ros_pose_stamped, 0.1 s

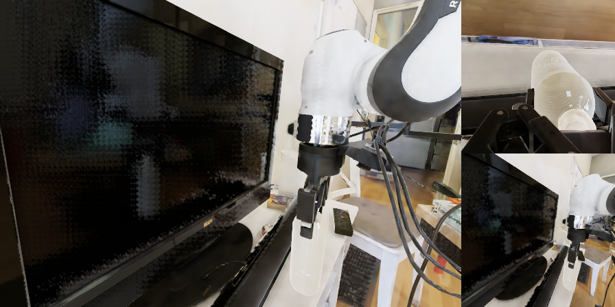R -22 435 178, 1 -1 -100, -94 35 -1, 63. Camera -453 505 410, 95 22 -22, 23 -97 4
pose: {position: {x: -0.0218, y: 0.4345, z: 0.1776}, orientation: {x: -0.570, y: 0.821, z: -0.007, w: 0.000}}
gripper: {position: 0.0631}

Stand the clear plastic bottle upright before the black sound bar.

pose: {position: {x: -0.0412, y: 0.4492, z: 0.1637}, orientation: {x: -0.564, y: 0.826, z: 0.002, w: 0.003}}
gripper: {position: 0.0237}
